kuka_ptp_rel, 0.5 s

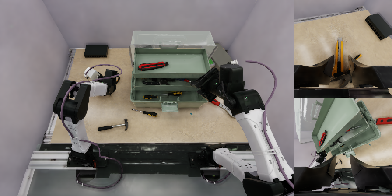R joints 14 58 68 -49 0 55, 270 -213 273, 74 18 -65, -40 -67 -63, 46. L joints -14 113 59 1 -58 -61, 434 321 33, 50 75 -44, 86 -47 19, 51. Camera -109 12 864, 48 0 -88, 0 -100 0

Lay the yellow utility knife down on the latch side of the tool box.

R: GRIP(46.3)
L: PTP_REL {A1 0.01, A2 -0.03, A3 0.29, A4 -0.81, A5 0.18, A6 -0.53}
L: GRIP(10.8)
